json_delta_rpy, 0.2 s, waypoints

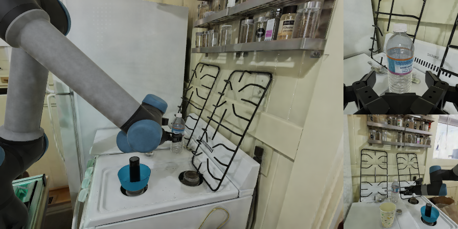R 598 82 150, 82 51 -26, 53 -85 0, 85. Camera 234 -558 478, 47 83 -31, 88 -48 5

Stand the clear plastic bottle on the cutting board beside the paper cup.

{"arm": {"position": {"x": 8.2, "y": 6.1, "z": -2.0}, "rotation": {"roll": 0.1, "pitch": 0.1, "yaw": 0.0}}}
